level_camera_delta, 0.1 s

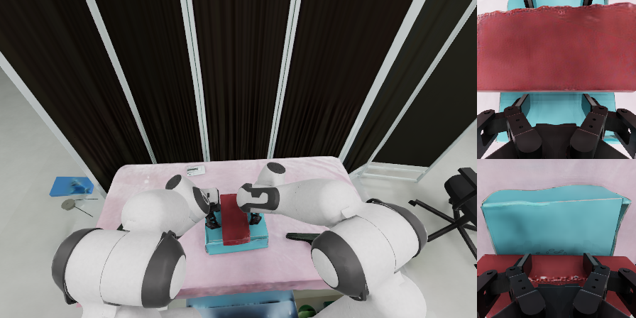R 56 948 505, -24 97 -5, 10 -3 -99, 68. L -91 948 492, 41 91 6, 12 2 -99, 68. Camera 1090, 0 75 67, 100 0 0

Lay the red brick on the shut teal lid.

R527480497502500502500 L475481490499501498500
